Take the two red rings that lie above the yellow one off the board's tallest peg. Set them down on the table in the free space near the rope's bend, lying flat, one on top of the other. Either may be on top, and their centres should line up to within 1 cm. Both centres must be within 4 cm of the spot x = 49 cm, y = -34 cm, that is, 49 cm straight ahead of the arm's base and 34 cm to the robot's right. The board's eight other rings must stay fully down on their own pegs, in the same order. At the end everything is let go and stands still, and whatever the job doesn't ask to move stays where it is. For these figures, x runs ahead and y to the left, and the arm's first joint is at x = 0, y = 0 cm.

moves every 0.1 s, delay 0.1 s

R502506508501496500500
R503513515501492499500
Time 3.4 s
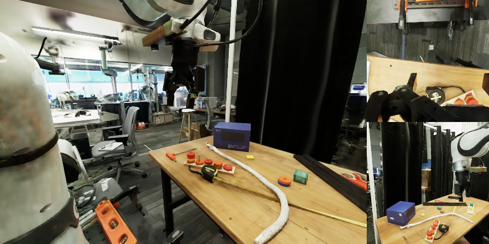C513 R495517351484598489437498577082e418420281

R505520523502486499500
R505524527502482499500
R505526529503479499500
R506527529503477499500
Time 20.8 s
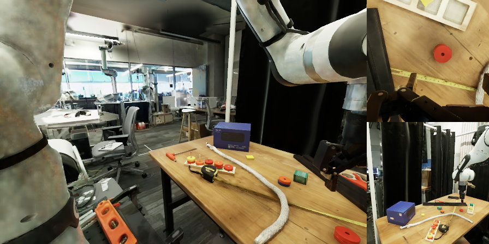C513 R585558313500600499403500526082e483432310

hold
R501501501
R502501501
R502501501
R502501501
R502501501
R502501501
R502501501
R502501501
R502501501
R502501501
R502501500
R502501500
R502501500
R502501500
R502501499
R502501499
R502501499
R502501499
R502501499
R502500499
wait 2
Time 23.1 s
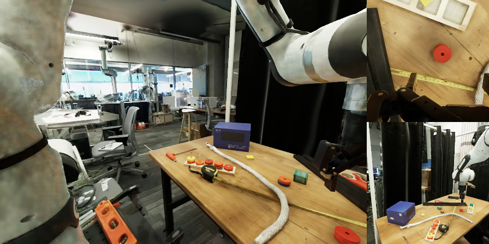C513 R585559313499600499403500526082e483432310

hold
hold
hold
hold
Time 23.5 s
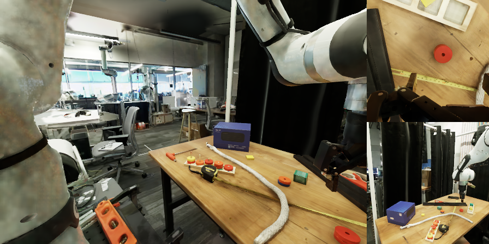C513 R585559313500600499403500526082e483432310

done
